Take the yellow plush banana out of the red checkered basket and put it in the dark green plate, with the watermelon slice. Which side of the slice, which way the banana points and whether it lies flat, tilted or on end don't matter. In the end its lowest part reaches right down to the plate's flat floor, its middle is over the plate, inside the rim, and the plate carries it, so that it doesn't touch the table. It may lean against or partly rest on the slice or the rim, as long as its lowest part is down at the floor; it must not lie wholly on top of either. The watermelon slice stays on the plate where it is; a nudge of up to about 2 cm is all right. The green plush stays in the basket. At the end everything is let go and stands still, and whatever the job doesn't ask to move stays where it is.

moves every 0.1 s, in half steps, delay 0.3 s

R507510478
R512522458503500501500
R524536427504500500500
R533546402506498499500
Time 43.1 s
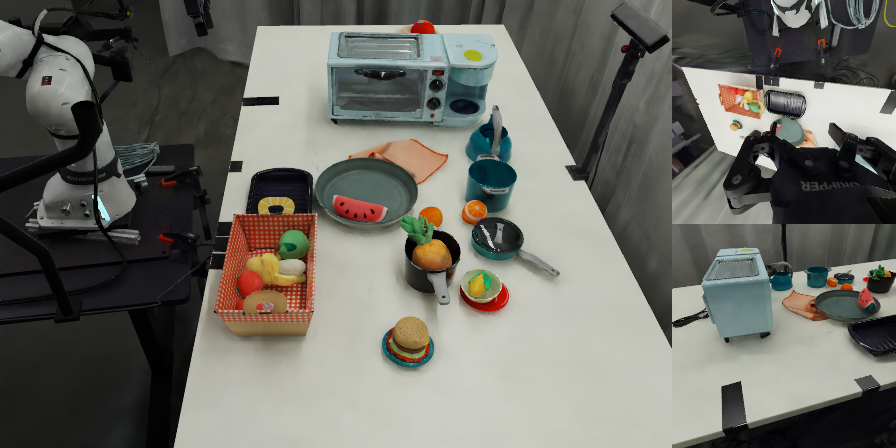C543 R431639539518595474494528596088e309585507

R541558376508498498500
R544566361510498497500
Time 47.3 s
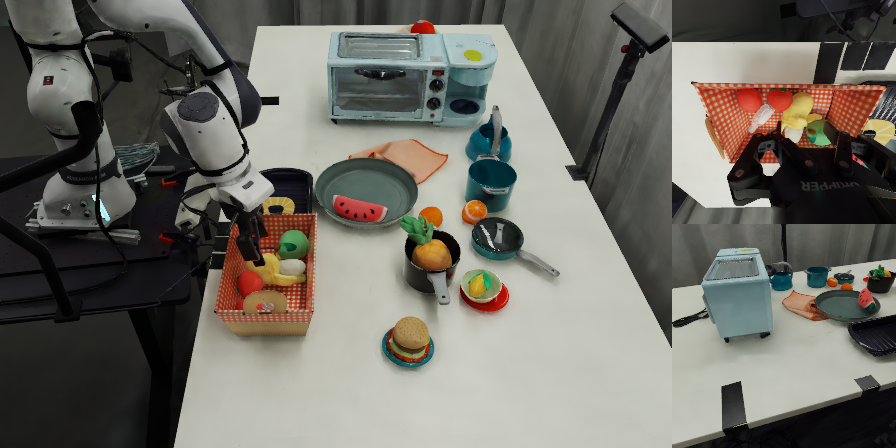C543 R463714448519598501499499600075e387572502

R510558488
R509542491
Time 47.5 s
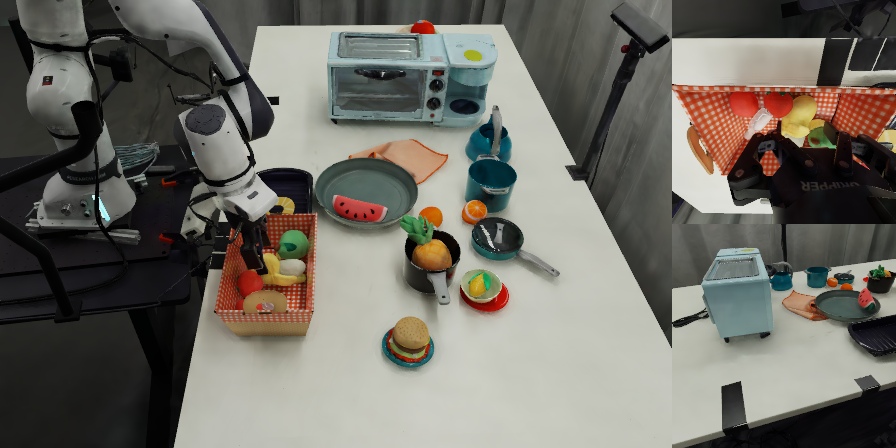C543 R464720449518598500498500600075e395575504

R509532491
R508518494
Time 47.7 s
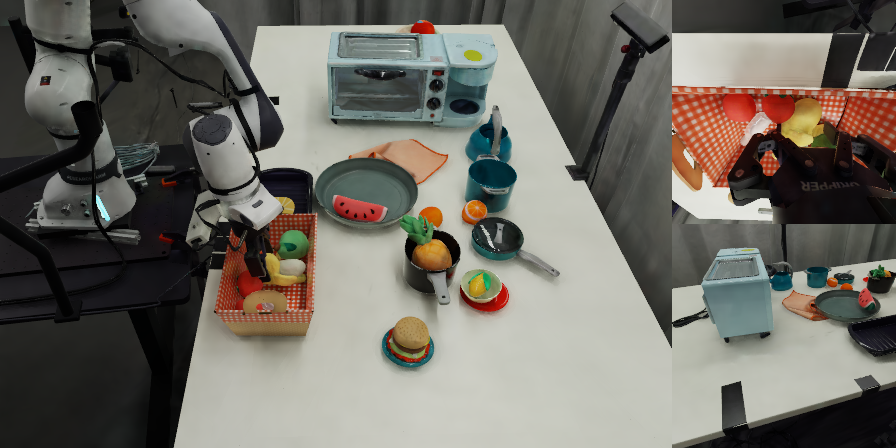C543 R465724448518598500498501600075e399577505

R506510495
R503504496
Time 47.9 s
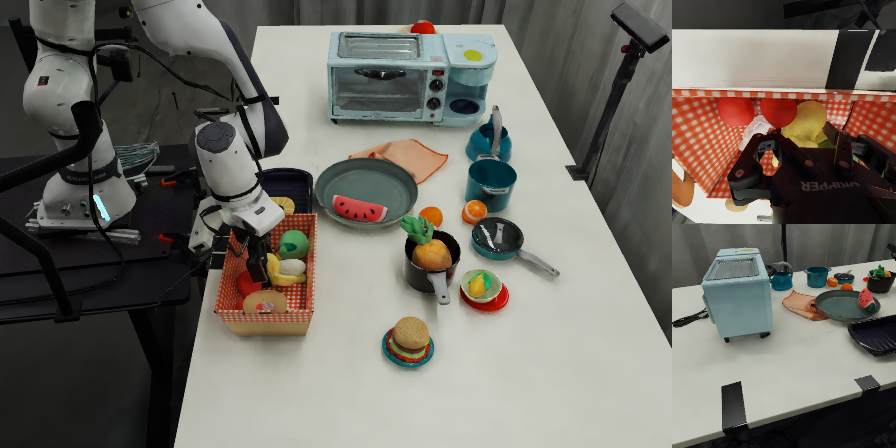C543 R465728448517599499498501600075e403579505

hold
R502500499502500499460
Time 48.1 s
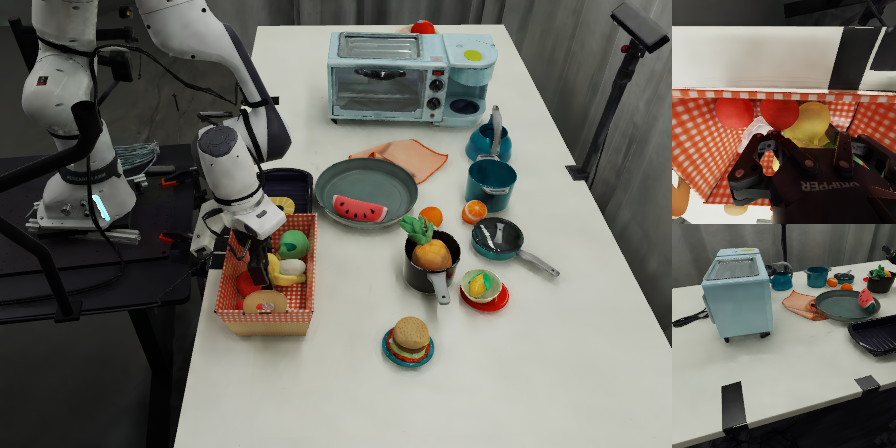C543 R465729448517599499498501600075e404580504

R502498499502500499460
R502496499502500499460
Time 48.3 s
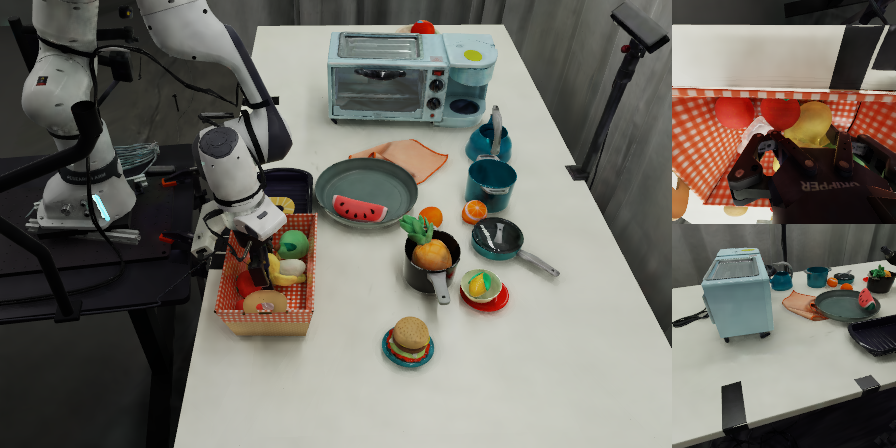C543 R466729447517599499498501600075e405580504

R500496500502500499460
R499496503500500500460
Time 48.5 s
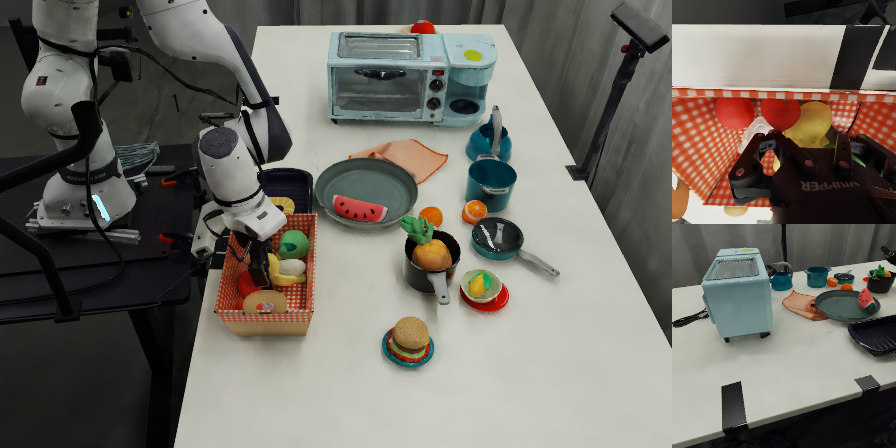C543 R466729447517599499498501600062e405580504

R499496503500500500460
R498496505500500500460
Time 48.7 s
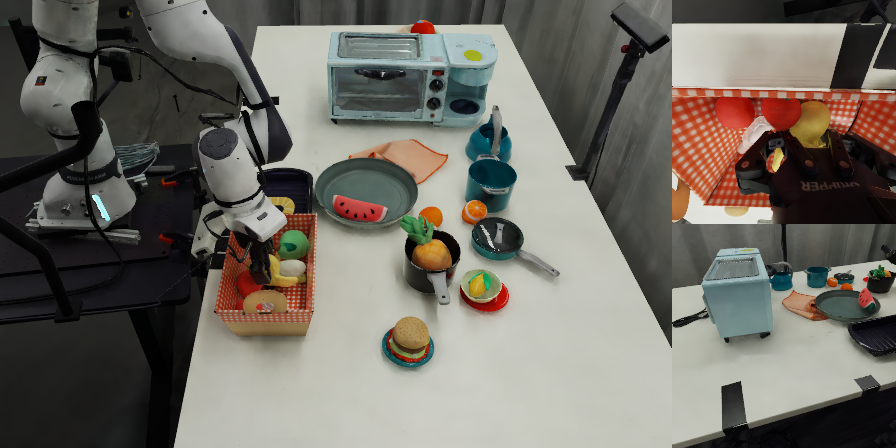C543 R466729447517599500498501600047e405580504

R497496504500500500460
R497496504
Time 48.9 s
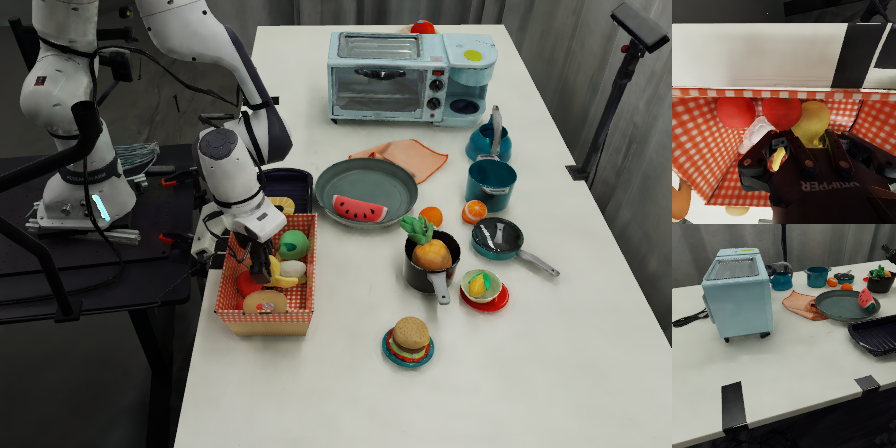C543 R466729447517598500498501600043e405580503

R497496504
R497496504
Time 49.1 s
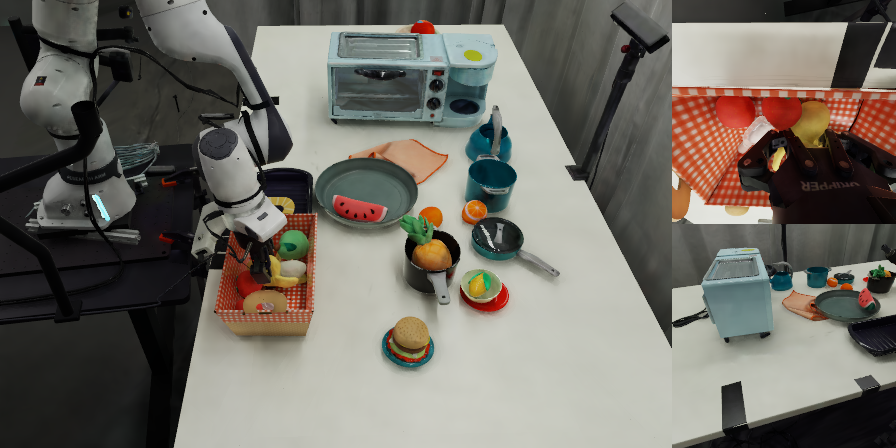C543 R466729447517598499498501600043e405580503

R496496502
R496496502
R495498503
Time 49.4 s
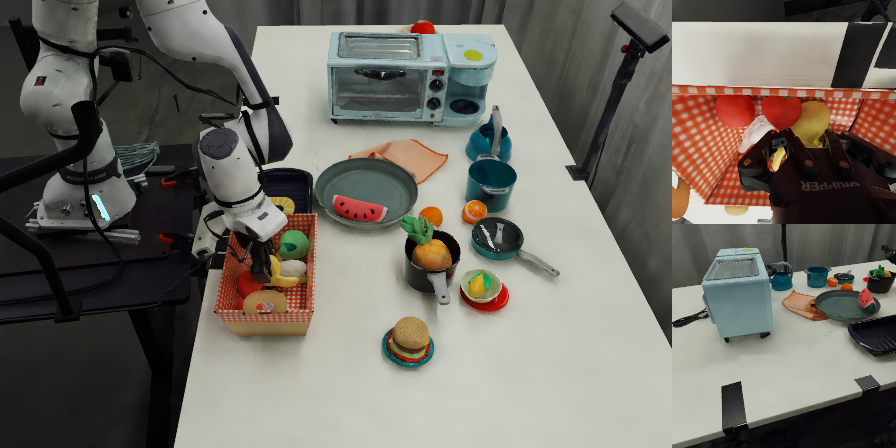C543 R466729447517599499498501600043e405580503

R496500504
R496500504
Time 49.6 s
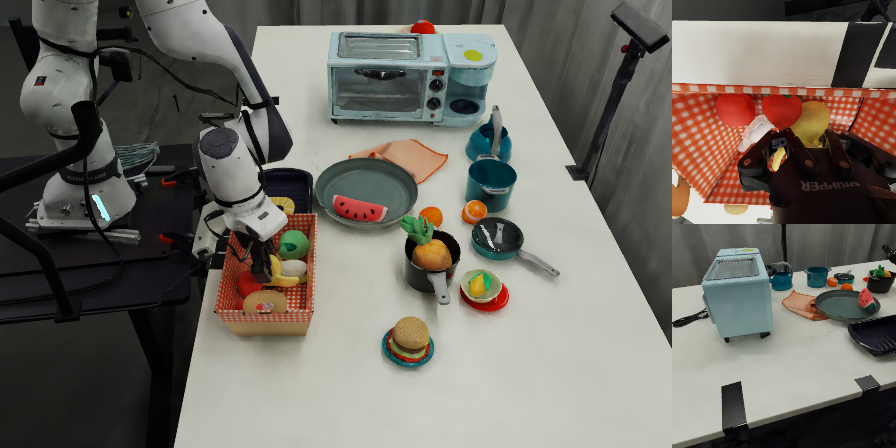C543 R466729447517598499498501600043e404580503

hold
hold
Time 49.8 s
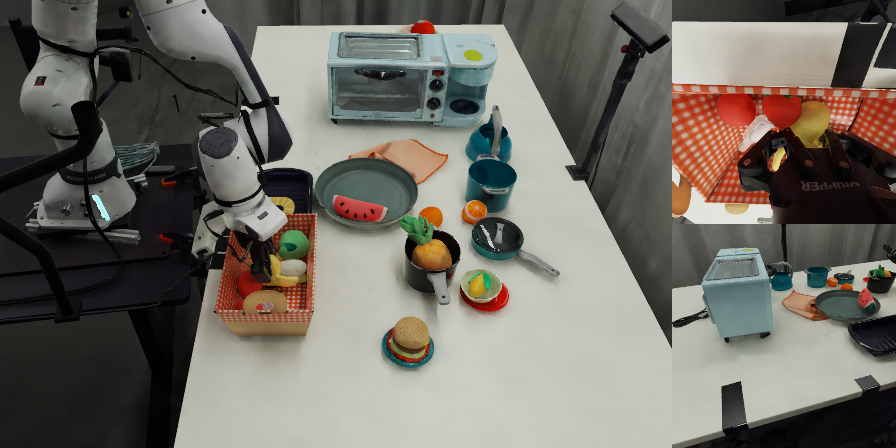C543 R466729447517598500498501600043e404580503

hold
hold
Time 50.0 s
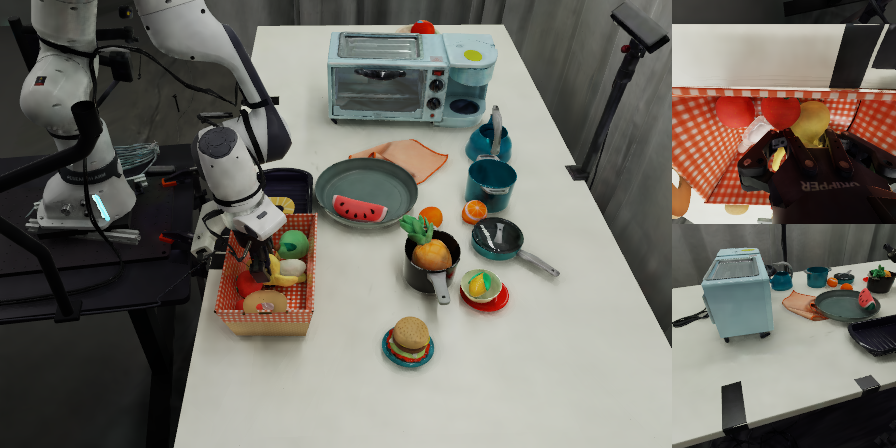C543 R466729447517598500498501600043e404580503

hold
R500488500
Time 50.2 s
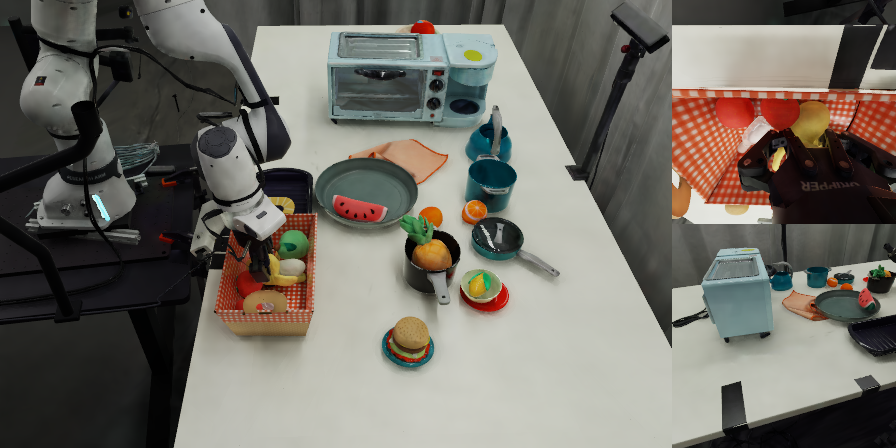C543 R466729447517598500499501600043e404580503

R500474500
R499454503
R496436504
R495420507
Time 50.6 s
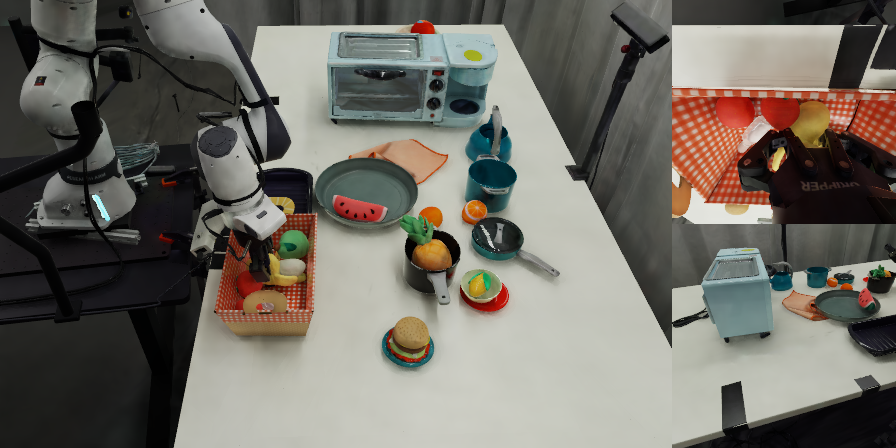C543 R466728447517599499498501600043e403579503

R492410515
R492396520509500500490
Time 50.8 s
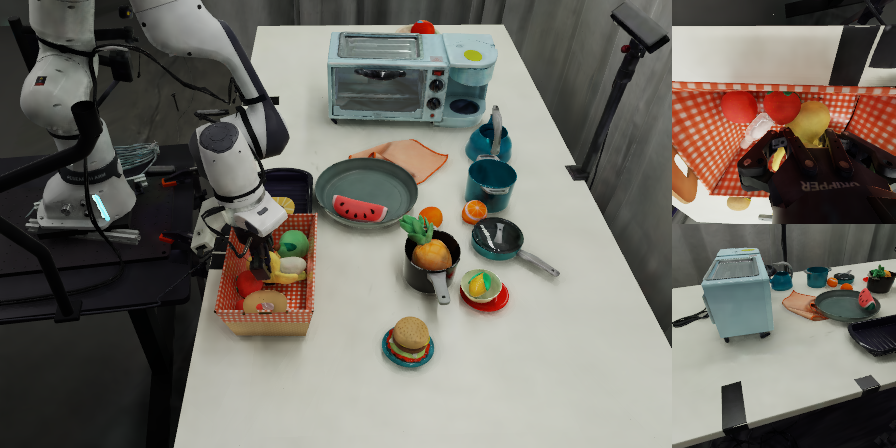C543 R466724446517599498498503600043e400577503

R490386521509500500490
R494374528511500499490
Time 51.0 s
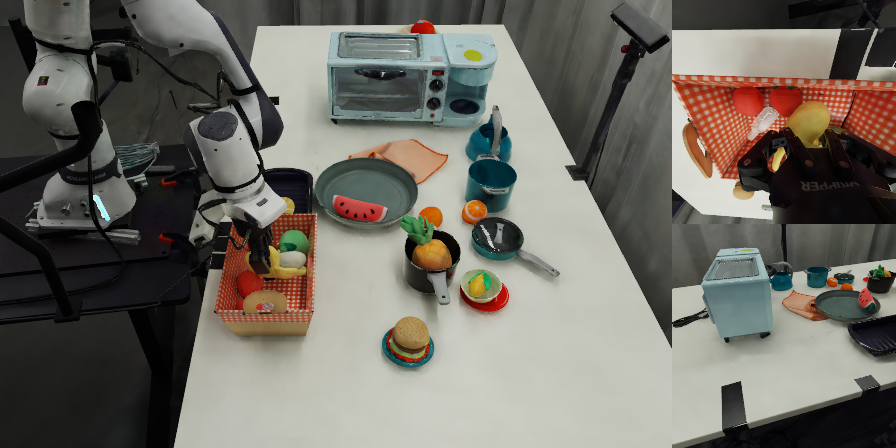C543 R467718445517598496498505600043e394575503

R499366534511502499490
R520378566511502499490
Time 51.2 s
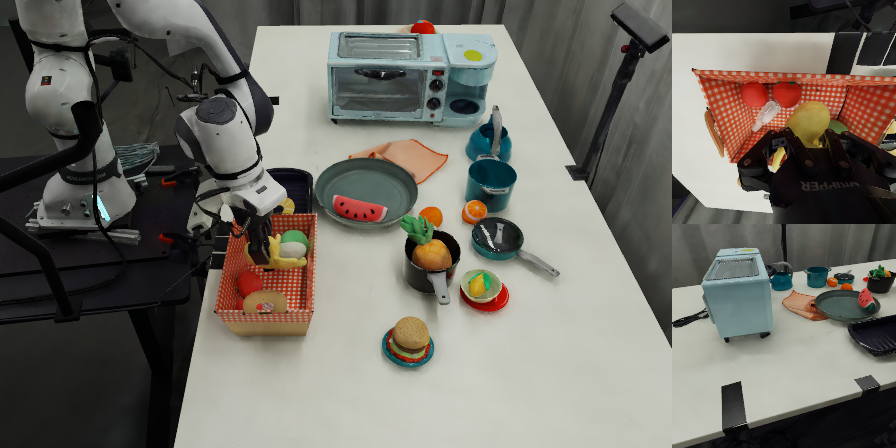C543 R467710445517598496498505600043e386572502

R542392591509502500490
R566432617506500504490
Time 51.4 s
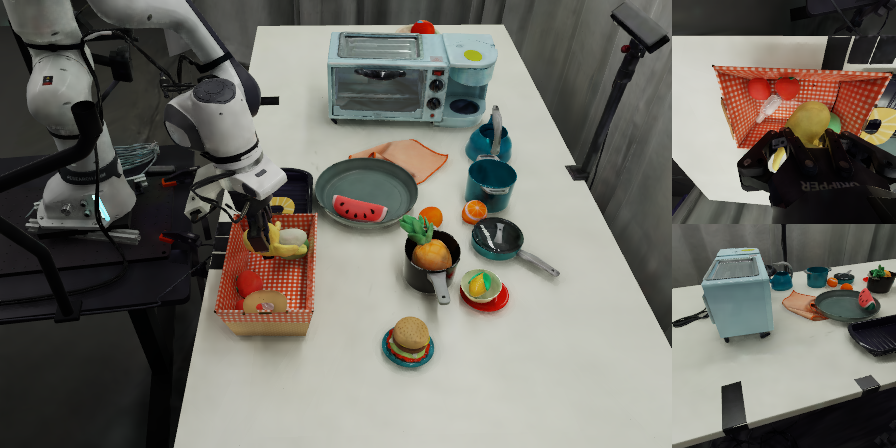C543 R468701447518598496498504600043e375569499

R584466630504500507490
R593494635503500510490
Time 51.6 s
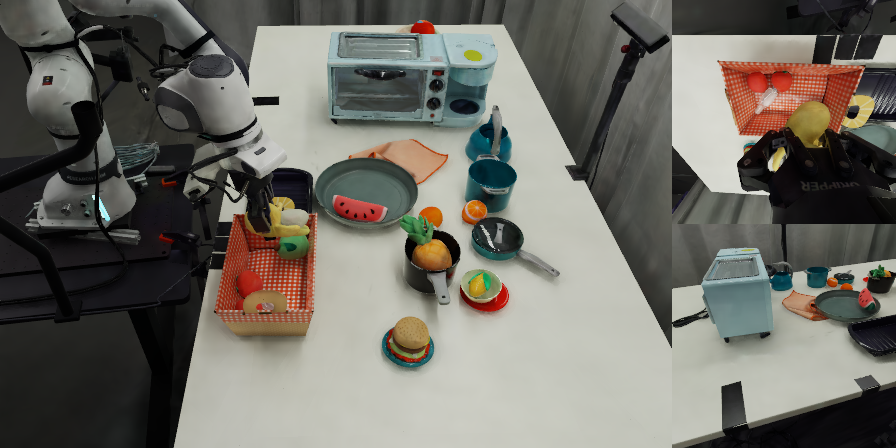C543 R470691453520598498498502600043e367568498

R600512635501500511490
R605518633502502513490
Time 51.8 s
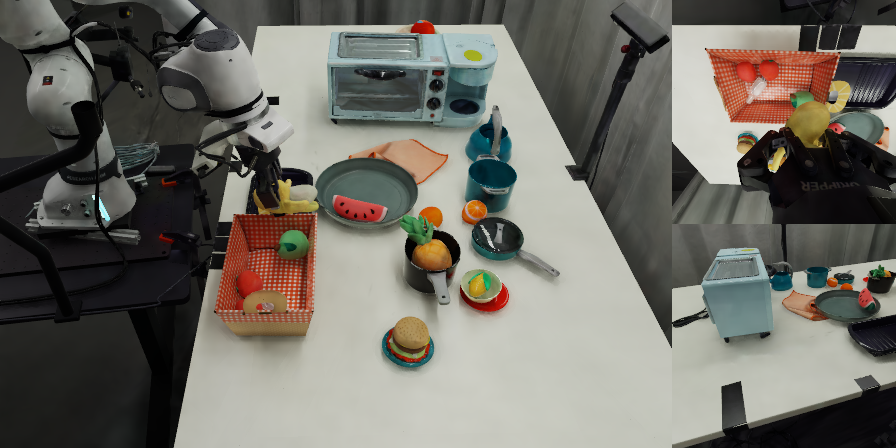C543 R476686463522597500498501600043e364568498

R611520630499502512490
R614524628499502512490
